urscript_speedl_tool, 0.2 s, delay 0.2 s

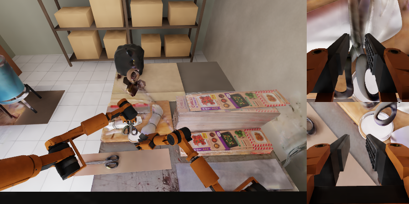R -90 797 407, -52 78 35, 57 1 82, 24. L -154 831 571, -2 95 30, 100 1 4, 23. Base. Camera 882, 0 74 68, 100 0 0

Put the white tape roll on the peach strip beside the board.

speedl(in_tool([0.004, 0.009, 0.111, 0.02, -0.04, 0.02]), a=5) # right
rq_move(165) # right
speedl(in_tool([0.000, 0.000, 0.000, 0.00, 0.00, 0.00]), a=5) # left
rq_move(255) # left
set_base([0.000, 0.000, 0.00])
